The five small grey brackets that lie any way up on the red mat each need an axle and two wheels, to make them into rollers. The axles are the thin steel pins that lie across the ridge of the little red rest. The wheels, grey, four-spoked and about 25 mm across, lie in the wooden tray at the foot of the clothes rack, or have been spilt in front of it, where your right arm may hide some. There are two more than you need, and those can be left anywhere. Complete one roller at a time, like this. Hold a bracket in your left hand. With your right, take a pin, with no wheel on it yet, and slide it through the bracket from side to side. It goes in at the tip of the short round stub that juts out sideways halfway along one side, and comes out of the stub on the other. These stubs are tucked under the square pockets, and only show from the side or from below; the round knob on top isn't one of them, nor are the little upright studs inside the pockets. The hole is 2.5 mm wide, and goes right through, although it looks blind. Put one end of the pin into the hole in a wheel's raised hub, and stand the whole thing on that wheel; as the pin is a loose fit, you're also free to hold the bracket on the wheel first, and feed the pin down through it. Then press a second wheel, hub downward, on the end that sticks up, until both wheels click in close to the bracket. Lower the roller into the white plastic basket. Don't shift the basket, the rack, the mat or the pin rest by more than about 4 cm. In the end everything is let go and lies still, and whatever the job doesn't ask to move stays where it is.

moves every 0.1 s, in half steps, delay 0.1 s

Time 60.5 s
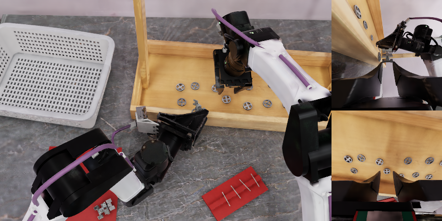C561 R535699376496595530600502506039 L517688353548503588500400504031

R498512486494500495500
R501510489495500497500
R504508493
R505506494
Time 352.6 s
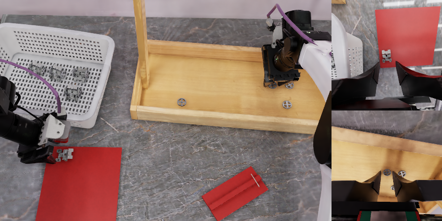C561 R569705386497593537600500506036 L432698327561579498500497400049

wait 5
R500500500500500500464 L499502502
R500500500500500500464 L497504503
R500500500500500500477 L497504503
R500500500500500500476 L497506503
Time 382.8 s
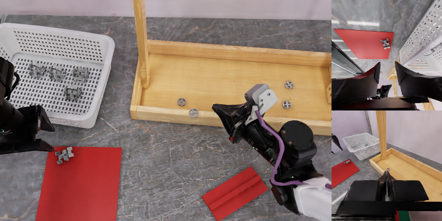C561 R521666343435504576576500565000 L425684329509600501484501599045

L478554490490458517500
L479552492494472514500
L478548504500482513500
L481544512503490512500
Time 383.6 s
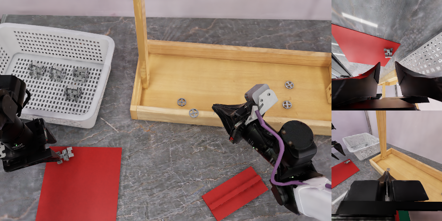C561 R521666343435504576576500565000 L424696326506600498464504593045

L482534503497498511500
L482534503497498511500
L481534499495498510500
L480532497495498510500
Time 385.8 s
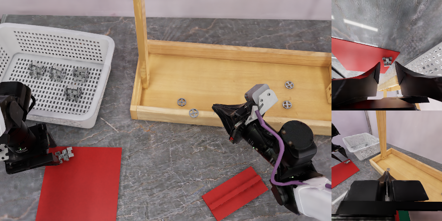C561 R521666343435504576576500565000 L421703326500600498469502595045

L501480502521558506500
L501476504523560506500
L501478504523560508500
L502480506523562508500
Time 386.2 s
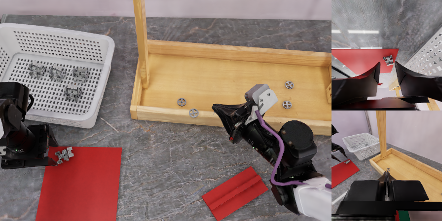C561 R521666343435504576576500565000 L421701327499600505493495600045

L502480506523562508500
L502480508523564508500
L505478509525564507500
L505478509524564505500
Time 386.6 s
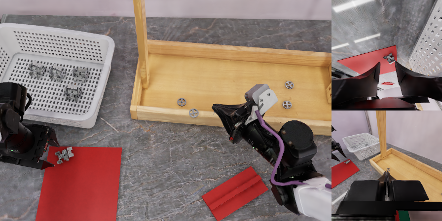C561 R521666343435504576576500565000 L422700328499599512519488597045

L507478508524564505500
L509478510524564503500
L511476509526564503500
L512476511525564501500
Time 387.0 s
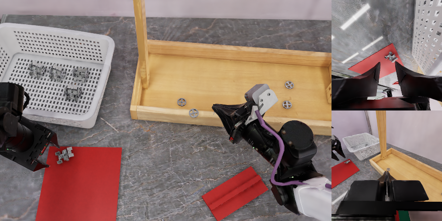C561 R521666343435504576576500565000 L422698328499598520545483588045

L512474511527564500500
L512474513527566500500
L512476513527564500500
L510476514527564500500
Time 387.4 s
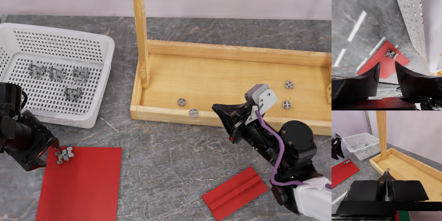C561 R521666343435504576576500565000 L423696329504597526568478570045

L508476514527564500500
L508474514527564500500
L510476514529564500500
L513476515529564500500
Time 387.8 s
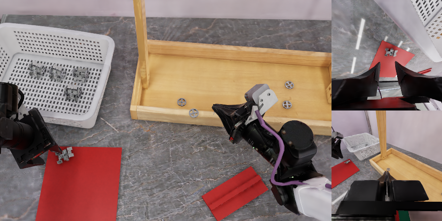C561 R521666343435504576576500565000 L425695329511595530584476548045

L513480517531564499500
L513486517531564499500
L513490515531564499500
L513492515531564499500
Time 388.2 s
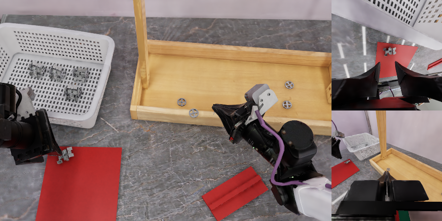C561 R521666343435504576576500565000 L426694329518593532594474522045

L513492517533566499500
L512492519533566499500
L514492519533566499500
L514494519530566497500
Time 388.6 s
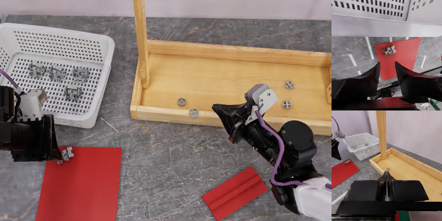C561 R521666343435504576576500565000 L428695329525591533597475493045

L513496517530566497500
L515500514529566498500
L515502514528564496500
L517502514528566496500
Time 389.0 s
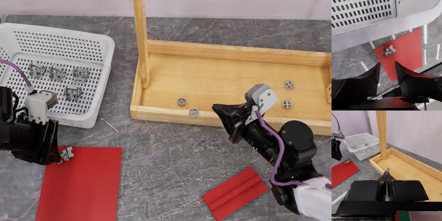C561 R521666343435504576576500565000 L428696329533589533591479465045

L516504512528566496500
L518502511528566496500
L517500510526566495500
L519502507526564495500
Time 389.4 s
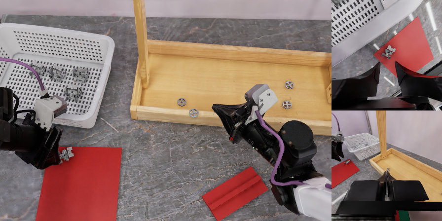C561 R521666343435504576576500565000 L429698328540587530578485439045

L518500505524564495500
L519496509526564495500
L519494509525564493500
L518492511525564493500
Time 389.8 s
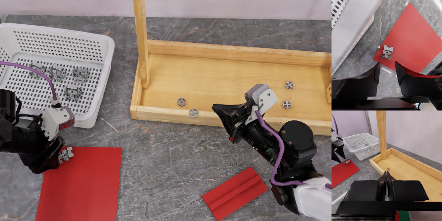C561 R521666343435504576576500565000 L430700326545586523559491419045

L517486516522548491500
L517480516518532489500
L517478516515518487500
L517478514511512486500
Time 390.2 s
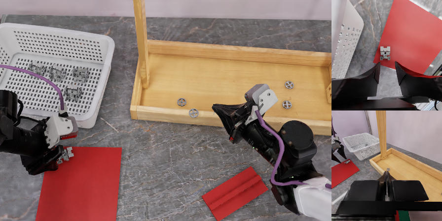C561 R521666343435504576576500565000 L430702326548586517540496408045

L517480514509508487500
L517480514508506485500
L515482514507504488500
L513488509505502488500
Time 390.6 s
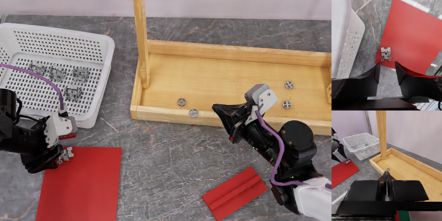C561 R521666343435504576576500565000 L431700327550584518538498407045

L509492504502502493500
L506498498
hold
hold
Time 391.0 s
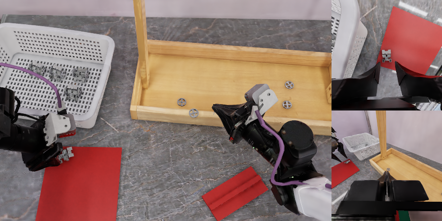C561 R521666343435504576576500565000 L433699327554582519536498407045

hold
hold
L498498501494484500500
L498494501491468496500
L496492501486454496500
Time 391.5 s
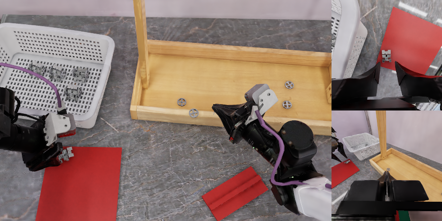C561 R521666343435504576576500565000 L433699327554582519538496408045

L495488504486446496500
L494486502485442498500
L492490500485440498500
L489494499484438501500
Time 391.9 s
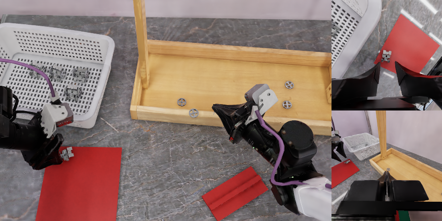C561 R521666343435504576576500565000 L433696329553581525557488419045

L489496499482438501500
L488494501482438501500
L486494502484436503500
L487494504484436503500
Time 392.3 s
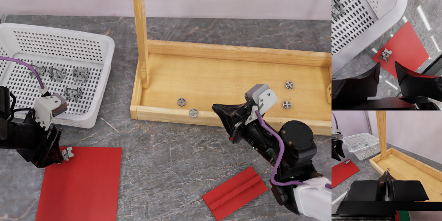C561 R521666343435504576576500565000 L432695329548583530576478439045

L488494503486436502500
L488494503486438502500
L488494503484438503500
L488494503484438503500
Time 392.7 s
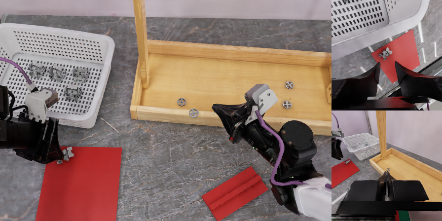C561 R521666343435504576576500565000 L431693330540585534589472464045

L489492505486436502500
L487490506487436504500
L486486508487436504500
L486488508487436504500
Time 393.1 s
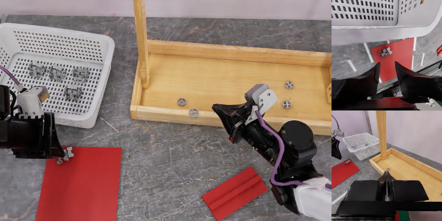C561 R521666343435504576576500565000 L430693330533588535594468491045

L483486507487436504500
L482486509489436505500
L482488511489436505500
L483492513489436505500
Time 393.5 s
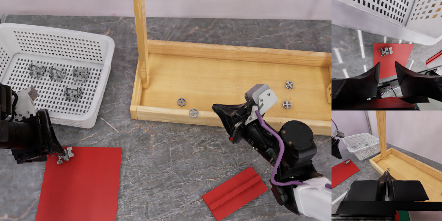C561 R521666343435504576576500565000 L428693329524591533591467524045

L483496513489436505500
L483498513489436505500
L484504511489436505500
L484506511487436506500
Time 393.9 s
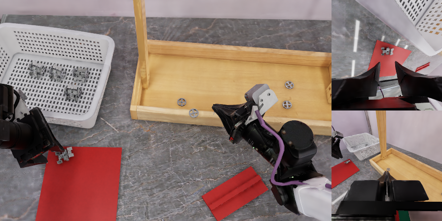C561 R521666343435504576576500565000 L427694329518593532583468547045

L484508511487438504500
L482512509485436504500
L482512509485436506500
L482510509485436506500
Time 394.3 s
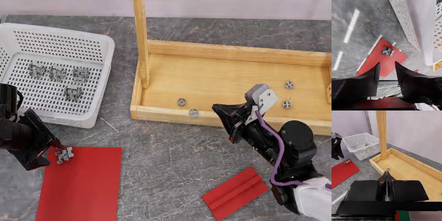C561 R521666343435504576576500565000 L426695329512595527566471569045

L482510509485438506500
L482510509485438506500
L481512508483438507500
L483512505483438507500
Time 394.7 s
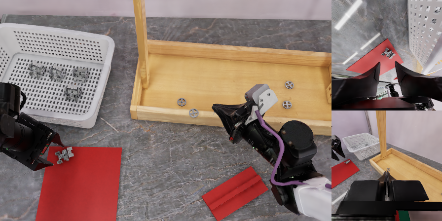C561 R521666343435504576576500565000 L425697329508597521545477587045

L483512505483438507500
L482512503484438509500
L480514504484438509500
L482514501482438509500
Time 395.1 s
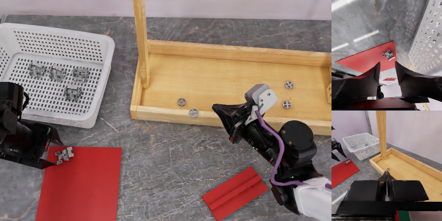C561 R521666343435504576576500565000 L424699328506599514519485597045

L482514501482438509500
L482514501482438509500
L481514499482438509500
L480514497482440509500
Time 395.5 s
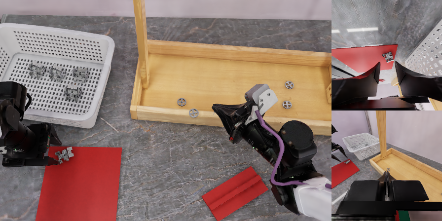C561 R521666343435504576576500565000 L424701328506600506492495600045

L480514497481440508500
L480510497486456510500
L482508497491470511500
L484504496493484512500
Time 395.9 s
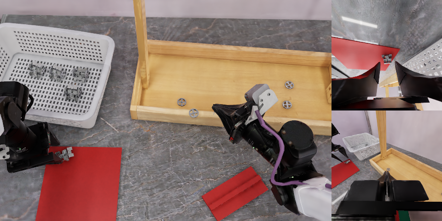C561 R521666343435504576576500565000 L423702327506600500469502595045

L484504496495490512500
L484504496497494511500
L484504496497496511500
L486504496497496511500
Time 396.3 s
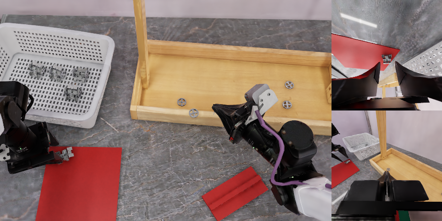C561 R521666343435504576576500565000 L423702327506600499465503593045

L486504496496498509500
L491504498498500507500
L496502499
hold
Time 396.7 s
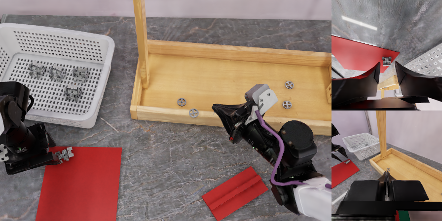C561 R521666343435504576576500565000 L421703326502600498463503593045

hold
hold
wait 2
L504454501
L509408502
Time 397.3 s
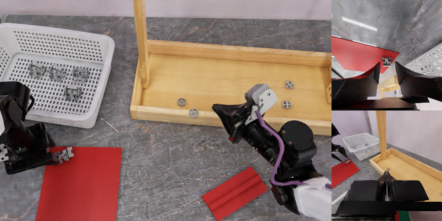C561 R521666343435504576576500565000 L421702326501600497463503593045

L509388502501506498500
L510388493501512498500
L508430477498526494500
L506464471495540491500
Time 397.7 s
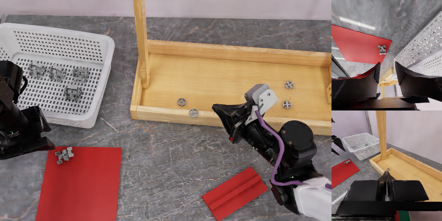C561 R521666343435504576576500565000 L422687331501600501466499594045

L507486473497552488500
L508490483500556485500
L506492492506558484500
L505496496506558484500
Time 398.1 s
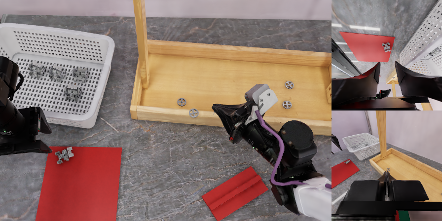C561 R521666343435504576576500565000 L422684328503600499487501599045

L505500496508560485500
L506500500510560485500
L505498503512560484500
L504496505512560484500
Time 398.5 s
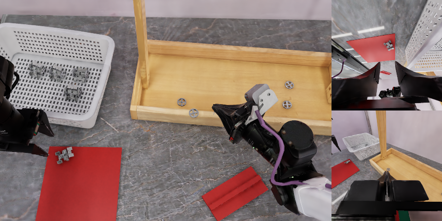C561 R521666343435504576576500565000 L423685327507600498514501599045

L505496509514560485500
L505498509516560485500
L505498509518560484500
L503498512518560484500
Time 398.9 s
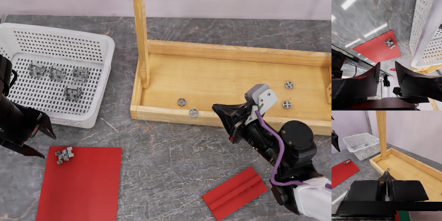C561 R521666343435504576576500565000 L424685327512599498540497591045

L504498513520558484500
L504496515523558485500
L504496513523558485500
L504496515525558484500
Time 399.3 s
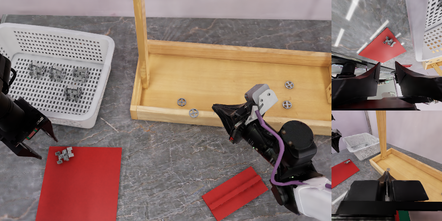C561 R521666343435504576576500565000 L425685328517599499565489575045

L503498516525558484500
L503498518525558484500
L503498518527558484500
L503498518529558485500
